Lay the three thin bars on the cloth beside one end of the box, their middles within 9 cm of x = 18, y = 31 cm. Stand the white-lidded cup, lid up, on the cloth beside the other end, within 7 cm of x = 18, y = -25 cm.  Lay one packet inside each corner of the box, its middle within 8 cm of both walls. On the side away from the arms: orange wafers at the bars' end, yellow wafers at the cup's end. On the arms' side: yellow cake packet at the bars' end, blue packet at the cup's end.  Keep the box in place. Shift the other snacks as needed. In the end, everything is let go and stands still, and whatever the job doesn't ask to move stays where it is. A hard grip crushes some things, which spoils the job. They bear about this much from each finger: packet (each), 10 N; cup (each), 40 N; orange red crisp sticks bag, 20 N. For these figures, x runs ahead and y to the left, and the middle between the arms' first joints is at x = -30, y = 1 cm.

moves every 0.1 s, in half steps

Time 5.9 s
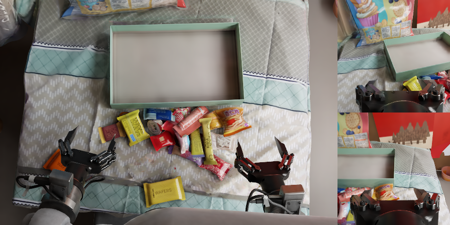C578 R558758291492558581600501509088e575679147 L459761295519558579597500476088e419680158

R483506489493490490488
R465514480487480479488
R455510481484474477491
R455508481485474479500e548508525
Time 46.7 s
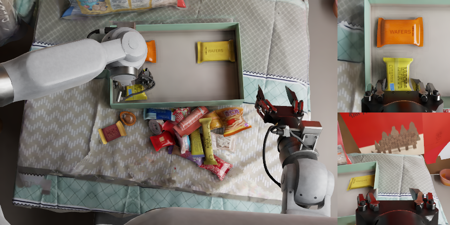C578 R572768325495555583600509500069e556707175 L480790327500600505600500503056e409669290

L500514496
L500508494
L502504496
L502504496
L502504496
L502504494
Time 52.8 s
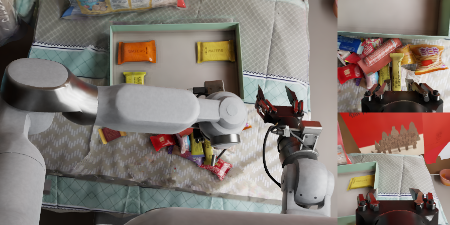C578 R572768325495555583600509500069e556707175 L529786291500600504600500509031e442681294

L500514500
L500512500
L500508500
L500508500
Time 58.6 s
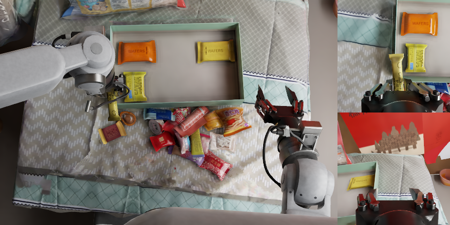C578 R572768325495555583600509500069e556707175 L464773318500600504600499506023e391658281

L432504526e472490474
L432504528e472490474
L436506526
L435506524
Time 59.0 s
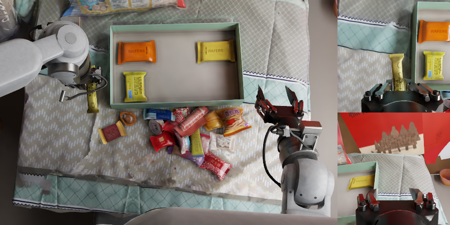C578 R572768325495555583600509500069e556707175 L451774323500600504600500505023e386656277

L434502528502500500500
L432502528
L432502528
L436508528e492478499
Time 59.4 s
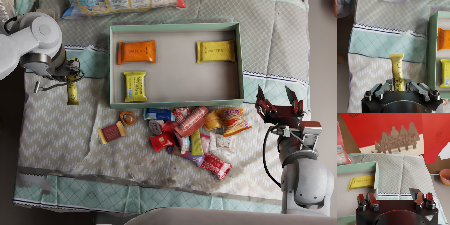C578 R572768325495555583600509500069e556707175 L440774328500600505600499504023e383653273

L436514528500500500500e496478504
L435530524
L443542520
L468532506
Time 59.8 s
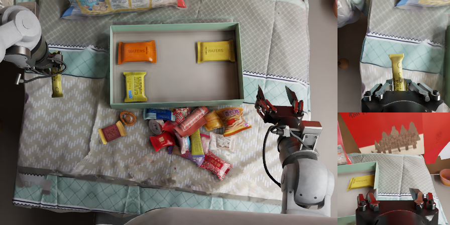C578 R572768325495555583600509500069e556707175 L428779334501600505600499505023e383651275

L484536497e513498519
L490540501e520498525
L484538501
L486528503
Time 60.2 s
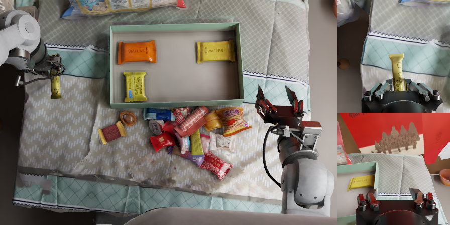C578 R572768325495555583600509500069e556707175 L426785335501600505600499505023e385652277

L494526496
L498526494e515494521
L500524494e517490523
L496516498
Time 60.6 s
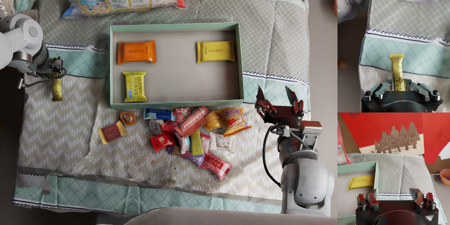C578 R572768325495555583600509500069e556707175 L425790334501600505600499505023e388652281

L496516500
L498518498
L498518494e515494517
L497512492e513490515
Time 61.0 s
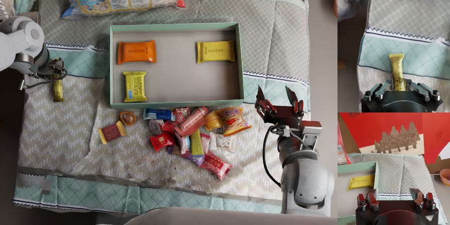C578 R572768325495555583600509500069e556707175 L425793334501600505600499505023e390652282

L496502498
hold
hold
hold
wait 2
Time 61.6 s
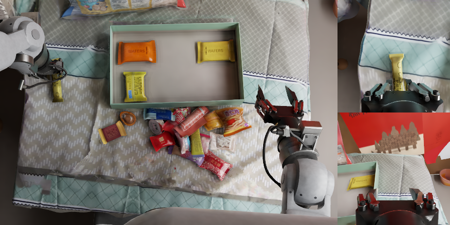C578 R572768325495555583600509500069e556707175 L425793334500600505600499504023e390651283

L500500500500502500514
L500500500500502500511
L500472500500502502507
L500446498e486456499
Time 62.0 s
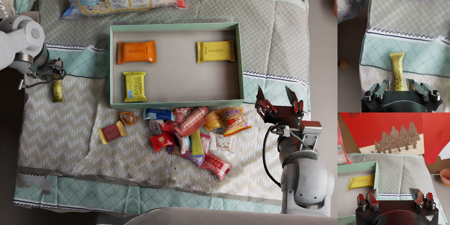C578 R572768325495555583600509500069e556707175 L425789334500600504600500504034e389649282

L504420500500500498500e475440490
L504410498500500496500
L531436486
L556466474
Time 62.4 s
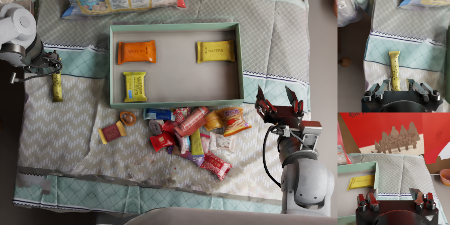C578 R572768325495555583600509500069e556707175 L428776332501600504600499505034e385640280

L556486472500502496500
L553492477
L556496472502500498500e511492511
L570498465e513494515
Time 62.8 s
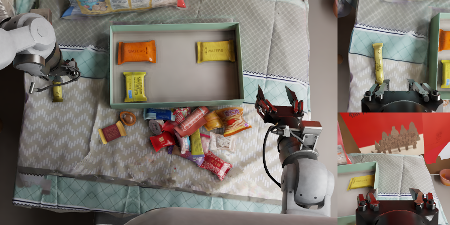C578 R572768325495555583600509500069e556707175 L438774328503600505600497505034e386639281

L564498462500502496500
L564500464
L564500462
L570500461498502496500
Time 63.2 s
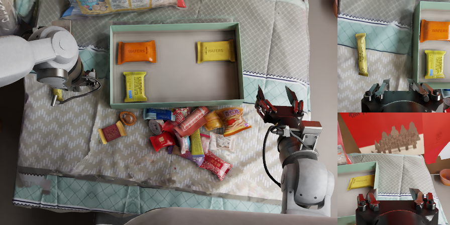C578 R572768325495555583600509500069e556707175 L452774320505600506600495505034e389640284

L568500462
L566500464
L568500462500500496500e510534503
L568500464e508540499
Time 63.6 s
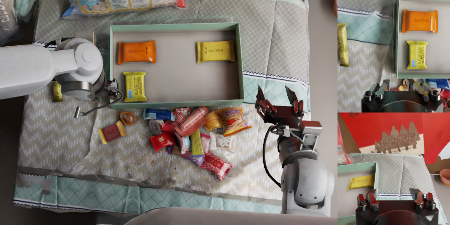C578 R572768325495555583600509500069e556707175 L465774314506600506600494505034e392644287

L566502462
L570498463500502496500
L568498462
L566500462498500496500e520540505
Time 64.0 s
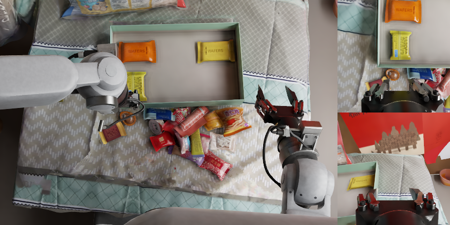C578 R572768325495555583600509500069e556707175 L478773307507600506600492506034e397649290

L568500462e520546501
L566500464
L568498464500502496500
L566500464
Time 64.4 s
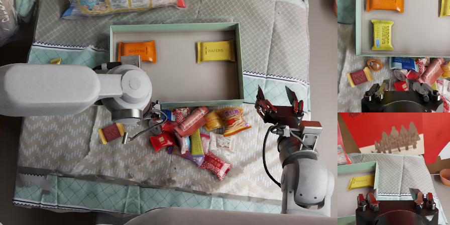C578 R572768325495555583600509500069e556707175 L491773301509599505599491506034e403657291

L566500462500500496500e528548500
L568498462e528554496
L568500460
L568498464500500496500
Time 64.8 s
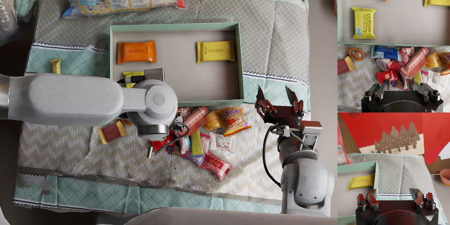C578 R572768325495555583600509500069e556707175 L504773294511599506599489506034e410665292

L562500466
L537500478e520532493
L533502484500502496500e515532489
L535506482
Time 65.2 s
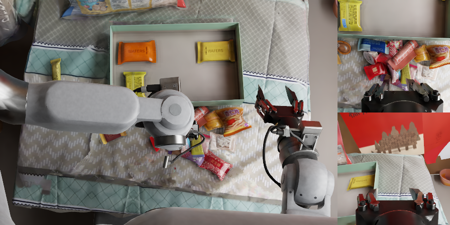C578 R572768325495555583600509500069e556707175 L513773289512599506599487506034e416670293

L537504482
L527504486
L516510493
L510516495
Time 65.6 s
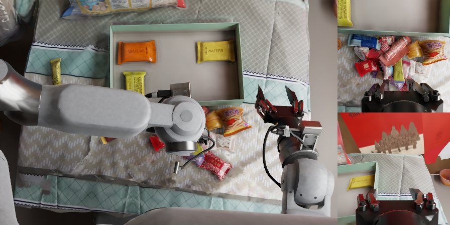C578 R572768325495555583600509500069e556707175 L518774287513599506599487506034e420673293

L508518497
L506516496500498498500
L506516496e499516490
L504516494
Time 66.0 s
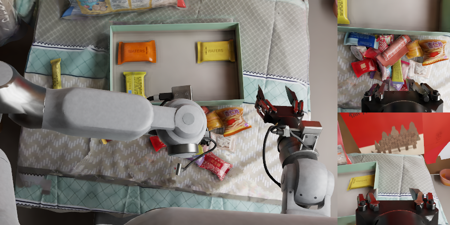C578 R572768325495555583600509500069e556707175 L519777287514599506599486507034e421675292

L506514496
L506506500
hold
hold
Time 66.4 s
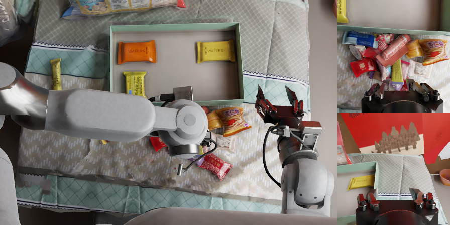C578 R572768325495555583600509500069e556707175 L519779286514599506599486507034e422676292

hold
L502506500
L504512502
L502514502
L502514502
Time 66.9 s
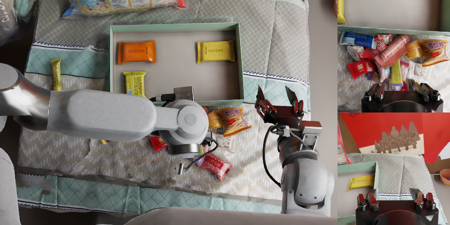C578 R572768325495555583600509500069e556707175 L520780287514599506599486507034e423677292

L500516500
L500514500
L500514498
L502514498
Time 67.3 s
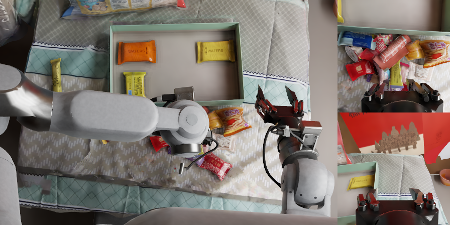C578 R572768325495555583600509500069e556707175 L521783288514599506599486507034e424678291

L500514498
L500514498
L500516498
L500514498
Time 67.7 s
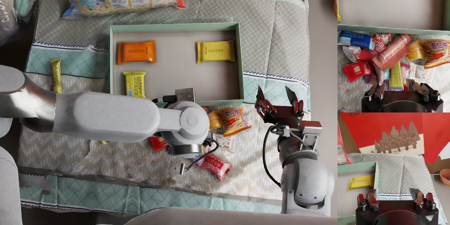C578 R572768325495555583600509500069e556707175 L521786288514599506599486507034e424679291

L500514498
L502516498e501516488
L500514496e499516488
L500512498
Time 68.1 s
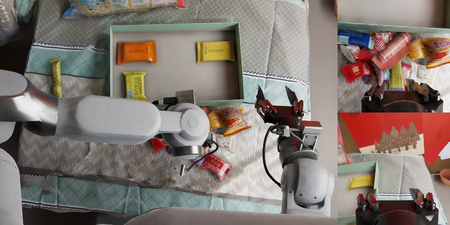C578 R572768325495555583600509500069e556707175 L521788287514599506599486507034e425682289

L502510502
L502510500
L502510498
L500510498
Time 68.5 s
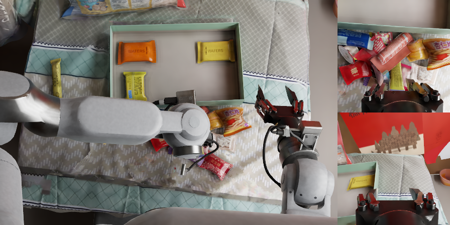C578 R572768325495555583600509500069e556707175 L522790288514599506599486507034e426682289

L500512498
L500508498
L500500500
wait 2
L500496500
L498494500
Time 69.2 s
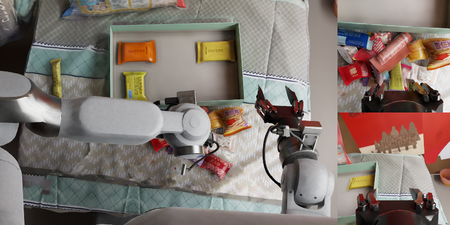C578 R572768325495555583600509500069e556707175 L522790287514599506599486507034e426683289

L500496500
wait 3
L496498502
L492496503498498502500
L494500502
